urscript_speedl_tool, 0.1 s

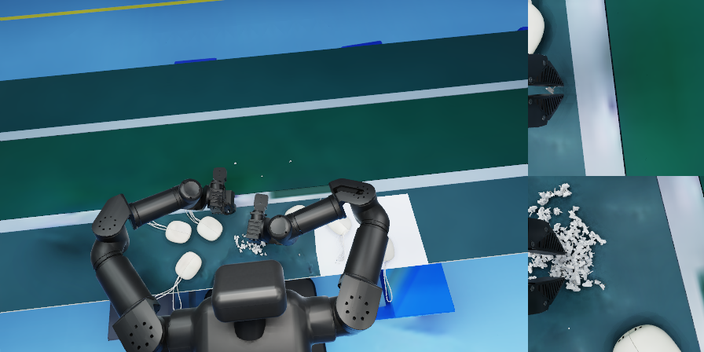R -30 1222 220, 1 100 -1, 99 -1 -14, 27. L -169 1229 344, 0 100 -1, 100 0 -1, 9. Camera 1270, -2 93 37, 100 2 0

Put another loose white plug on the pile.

speedl(in_tool([-0.004, -0.004, -0.024, 0.00, 0.00, 0.00]), a=5) # right
rq_move(189) # right
speedl(in_tool([-0.001, -0.003, 0.001, 0.00, 0.00, 0.00]), a=5) # left
rq_move(255) # left
